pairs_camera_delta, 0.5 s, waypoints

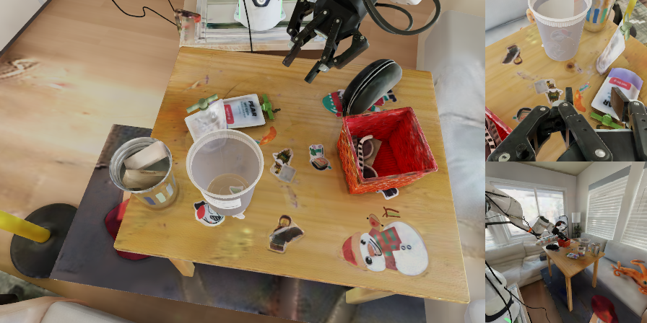R 97 -159 530, -55 76 34, -69 -65 33, 48. Camera 557, -1 -46 -89

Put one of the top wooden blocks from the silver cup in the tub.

position x=-178 y=+96 z=-72 rotation rx=+16.2 ry=+13.2 rz=+11.5 grip=-1
